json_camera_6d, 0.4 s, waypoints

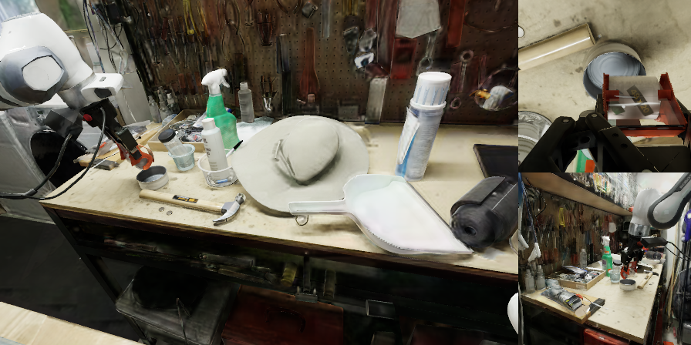R -348 -54 730, 25 68 69, -75 -32 58, 59. Camera 449, -9 -82 -56
{"arm": {"position": [-0.348, -0.054, 0.730], "rotation": [-0.613, 0.664, -0.428, -0.750, -0.318, 0.581], "gripper": 0.059}}

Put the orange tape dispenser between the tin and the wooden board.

{"arm": {"position": [-0.399, -0.096, 0.814], "rotation": [-0.351, 0.739, -0.575, -0.917, -0.148, 0.369], "gripper": 0.019}}
